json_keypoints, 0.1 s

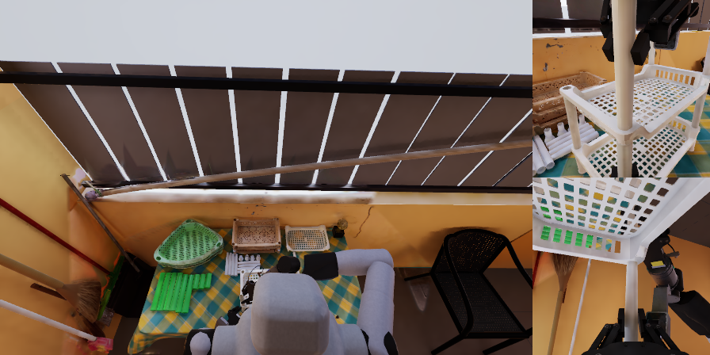R 191 144 272, -29 71 -64, -92 -39 -2, 16. L 192 147 119, 77 -58 -26, -60 -80 0, 16. Camera -74 72 1280, 68 -2 -73, -1 -100 2
{"right": {"points": [225.3, 59.0, 349.0, 207.1, 151.3, 272.5, 174.2, 137.3, 271.7]}, "left": {"points": [99.1, 216.6, 150.0, 181.3, 132.9, 119.2, 202.8, 161.8, 119.2]}}

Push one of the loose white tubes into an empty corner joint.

{"right": {"points": [226.2, 58.5, 349.9, 221.5, 156.3, 273.3, 162.1, 131.1, 272.0]}, "left": {"points": [99.1, 216.4, 150.2, 186.2, 139.2, 119.3, 198.1, 155.2, 119.3]}}
